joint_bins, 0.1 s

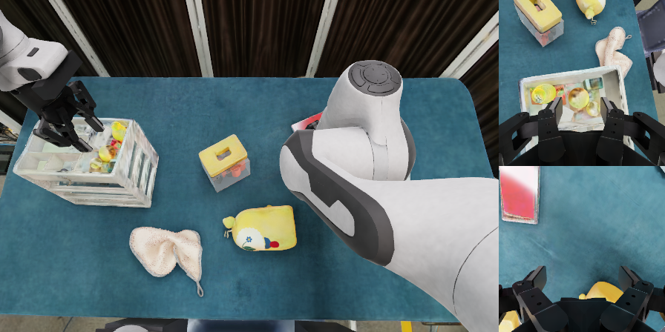R joints 5 -5 4 -146 1 140 19, 444 -179 167, 0 0 -100, -83 -56 0, 85. L joints 13 -1 2 -121 -14 100 70, 445 312 270, -27 -32 -91, -96 13 24, 46. Camera 180 -31 841, 35 2 -94, 5 -100 -1

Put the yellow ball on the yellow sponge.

128 128 128 128 128 128 128 255 128 128 128 128 128 128 128 138
